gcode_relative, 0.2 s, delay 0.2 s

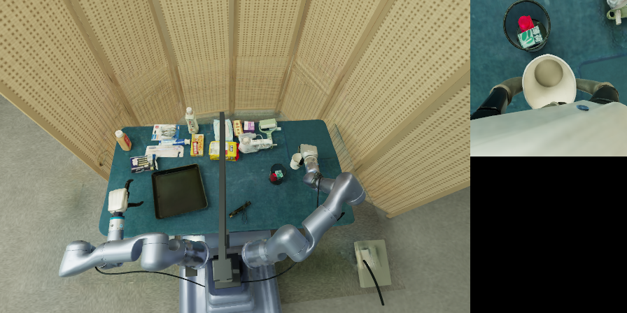R 475 -393 183, 2 21 -98, 99 -17 -1, 60, tips 1 87 134, -7 139 147, -16 79 90, -33 76 77, -52 81 74. L 300 440 214, 63 -48 -61, 78 37 51, 103, tips 3 53 158, 8 145 159, 23 70 97, 37 78 83, 50 83 70. Camera -106 -13 1333, 47 -3 -88, -3 -100 2

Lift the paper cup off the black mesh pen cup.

T1 G91 G1 X5.6 Y-13.2 Z-18.2 A-0.6 B-0.1 C-2.2 S56.3
